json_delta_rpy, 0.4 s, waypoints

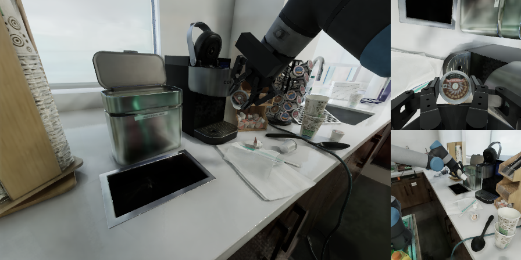R 547 131 230, 58 -11 -81, 81 12 57, 46. Camera 264 484 324, 73 -53 -42, -57 -82 5

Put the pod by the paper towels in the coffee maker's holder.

{"arm": {"position": {"x": 14.5, "y": -9.8, "z": 51.7}, "rotation": {"roll": 23.0, "pitch": 2.6, "yaw": -24.4}, "grip": 0.07}}
